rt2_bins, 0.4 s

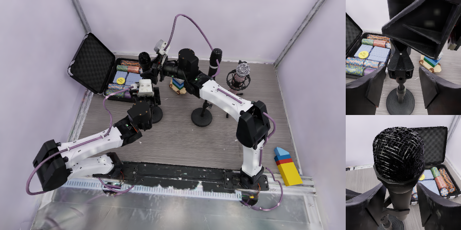R 363 179 311, 22 98 -2, 98 -22 2, 52. L 302 166 258, 100 9 -1, 9 -100 3, 59. Camera -165 33 912, 47 2 -88, 7 -100 1

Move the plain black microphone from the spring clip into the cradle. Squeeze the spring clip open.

0 128 128 128 128 127 127 255 126 129 128 129 128 128 255
